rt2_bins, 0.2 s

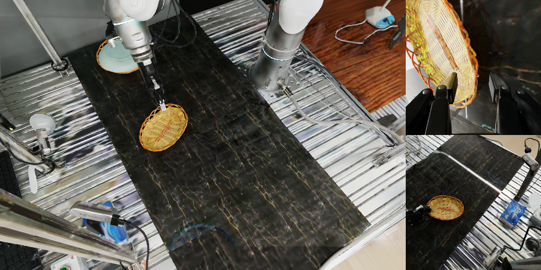R 469 -47 46, -1 55 -84, 0 -84 -55, 40. Camera 611 507 894, -24 -39 -89, -88 47 3

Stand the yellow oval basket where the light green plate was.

0 127 125 136 128 128 129 60
